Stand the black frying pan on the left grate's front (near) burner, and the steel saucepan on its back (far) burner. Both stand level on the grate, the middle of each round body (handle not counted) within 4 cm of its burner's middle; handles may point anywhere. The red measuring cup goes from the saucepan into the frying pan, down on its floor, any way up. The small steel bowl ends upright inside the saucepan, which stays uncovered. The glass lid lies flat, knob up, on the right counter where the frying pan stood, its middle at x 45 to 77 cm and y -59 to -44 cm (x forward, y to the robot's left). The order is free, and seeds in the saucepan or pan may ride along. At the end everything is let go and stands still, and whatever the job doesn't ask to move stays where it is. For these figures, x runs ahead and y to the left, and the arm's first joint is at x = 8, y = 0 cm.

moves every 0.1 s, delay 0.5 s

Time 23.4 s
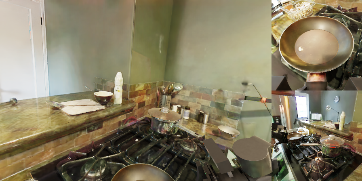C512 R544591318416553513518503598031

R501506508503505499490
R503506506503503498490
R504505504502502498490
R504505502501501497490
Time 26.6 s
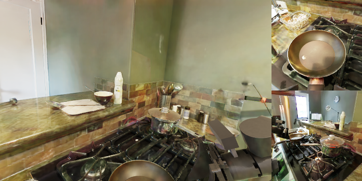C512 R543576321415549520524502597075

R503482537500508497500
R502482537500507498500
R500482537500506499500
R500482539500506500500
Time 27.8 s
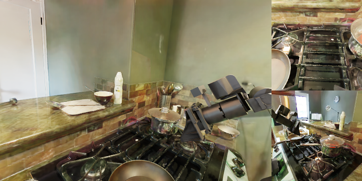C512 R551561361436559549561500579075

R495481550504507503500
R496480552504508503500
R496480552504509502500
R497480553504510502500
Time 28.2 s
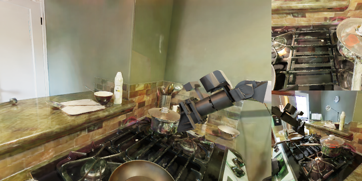C512 R553559374443562553568500573074

R498482553504510502500
R500484553504512501500
R502485554503512501500
R502485551503513500500
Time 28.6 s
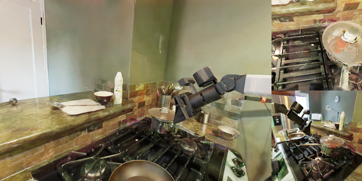C512 R554557387449564557575500567074

R503488538502510501500
R504491531501509500500
R505494526500508500500
R504495528500508500500
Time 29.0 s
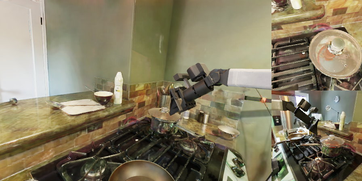C512 R553554402454564562580500560074

R504496525500507500500
R504498521500506500500
R504497518500506500500
R503497517501505500500
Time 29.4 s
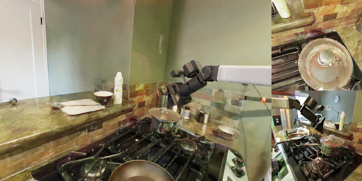C512 R553551413459563566584499554074

R503496517501505500500
R503497517501505500500
R503497517501505500500
R503498514501505501500
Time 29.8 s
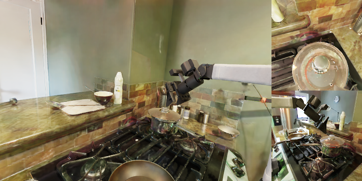C512 R554550418462564567587499550074

R503499511501504501500
R503499510501504501500
R502498509501504501500
R502499509501503500500
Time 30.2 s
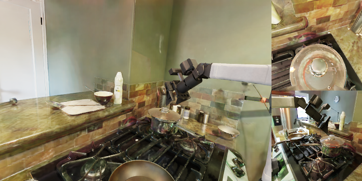C512 R554550421463564568587499549074

R502499509501503500500
R502499508
R501499506
R500498503
R499497502
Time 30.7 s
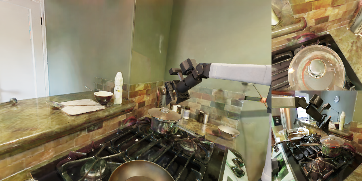C512 R554550422464564568588499547074

R499498501
hold
hold
hold
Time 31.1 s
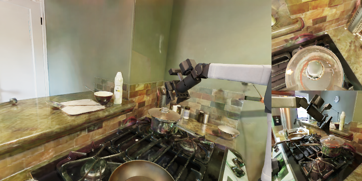C512 R555550424466564569589498545074

R494505508
R490511516
R486517522
R486519522
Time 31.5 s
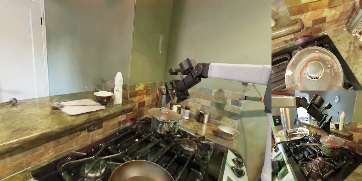C512 R555549424466563570589498545074

R489512516
R490506513502499502500
R491502512503499503500
R491502512503499503500
R491504511502499502500
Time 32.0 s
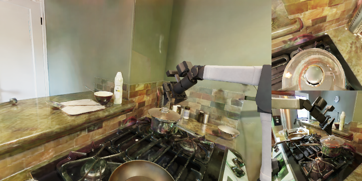C512 R553554429467565568589498545074

R493505509
R493504508
R494503507
R494503507
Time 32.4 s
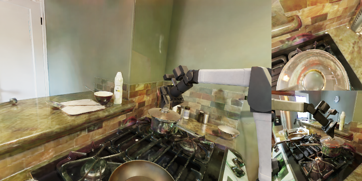C512 R551558432467565568589498545074

R494504506
R495502504
R495501503
R496501502
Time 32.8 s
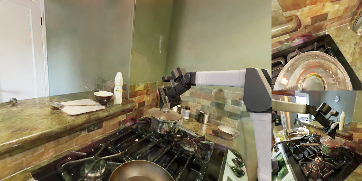C512 R550561434467565568589499545074

R496501501
R496501501
R496501501
R497501500
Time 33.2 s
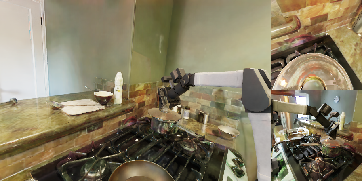C512 R549562436467565569589499545074

R498502500
R498501499
R499502499
R499502498
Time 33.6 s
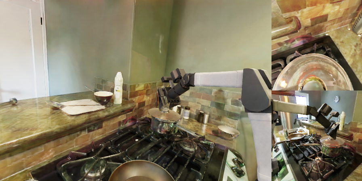C512 R549562436467564569589499545074

R500503499
R500503498
R500503499
R500502499
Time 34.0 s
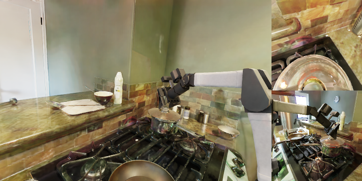C512 R548561437466563570589499545074

R501503499500500500460
R501503499500500500460
R501502499500500500460
R502499499500501499460
R502499499500501499461
R502499499500501499461
R503499499500501499461
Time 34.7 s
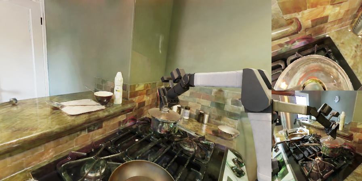C512 R548562437465563569589500545051

R503490499
R503480499
R504465497
R503450496
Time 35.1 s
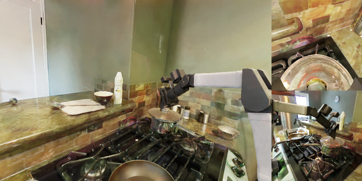C512 R548562436464563569589500546039

R500452499504500502490
R498458502506499503490
R497469504507499504490
R497475504506499503490
R496473506507499504490
R495472508508499504490
